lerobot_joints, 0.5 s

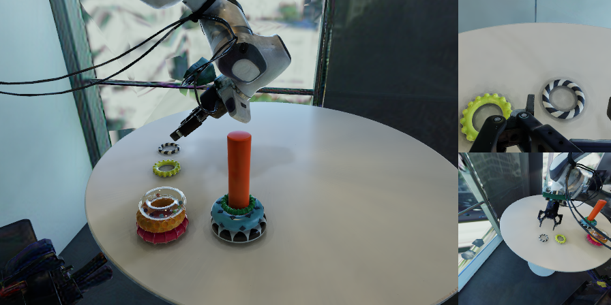R joints 4 50 5 -79 37 96 45, 580 250 62, -49 58 -64, 77 64 -1, 78. Camera 205 -433 414, 55 68 -48, 78 -63 0
{"j1.pos": 4.5, "j2.pos": 50.0, "j3.pos": 4.8, "j4.pos": -78.9, "j5.pos": 37.3, "j6.pos": 95.6, "j7.pos": 44.7, "grip.pos": 89}

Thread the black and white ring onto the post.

{"j1.pos": 6.3, "j2.pos": 51.6, "j3.pos": 5.1, "j4.pos": -81.5, "j5.pos": 38.5, "j6.pos": 100.0, "j7.pos": 42.9, "grip.pos": 88}
